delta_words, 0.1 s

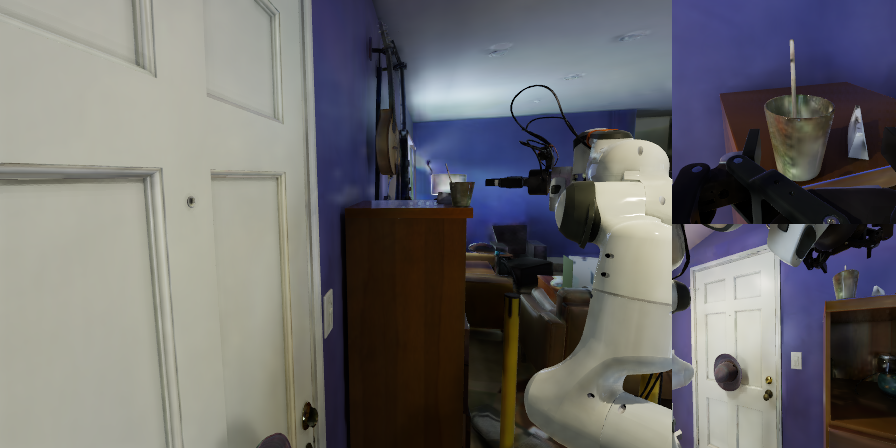R 473 31 1168, -85 -1 53, 53 0 85, 88. Camera 106, 0 13 99, 100 3 0

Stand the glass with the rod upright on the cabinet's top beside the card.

R right 9 down 7 near 8 tipnear 4 cw 7 tipright 4
